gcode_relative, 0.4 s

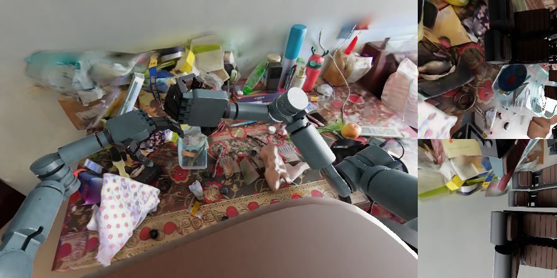R 533 -110 275, 100 -8 -1, -7 -80 -60, 10, tips -72 -83 98, -71 -105 108, -46 -109 102, -14 -82 61, 5 -92 54. L 475 -5 129, -14 -12 -98, 58 -82 2, 118, tips -78 57 118, -105 187 105, -83 204 99, -12 82 61, 8 92 53. Base. Head -22 49. Camera 58 -22 627, 61 -23 -76, -35 -94 0

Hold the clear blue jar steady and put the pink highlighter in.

T1 G91 G1 X-26.3 Y0.2 Z-26.6 A-14.6 B-3.6 C11.4 S8.1
T2 G91 G1 X0.0 Y0.0 Z0.0 A0.0 B0.0 C0.0 S115.8
